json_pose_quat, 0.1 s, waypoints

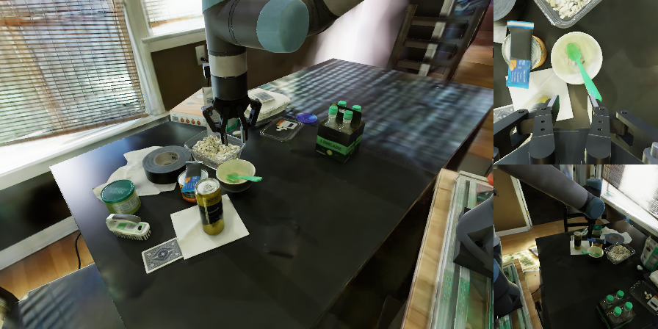R 548 91 208, 0 0 -100, -63 -77 0, 36. Camera 192 498 526, 50 -63 -60, -80 -59 -4
{"arm": {"position": [0.548, 0.091, 0.208], "rotation": [0.001, -0.942, 0.336, -0.002], "gripper": 0.036}}

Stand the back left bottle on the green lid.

{"arm": {"position": [0.543, -0.035, 0.212], "rotation": [0.000, -0.873, 0.488, -0.002]}}
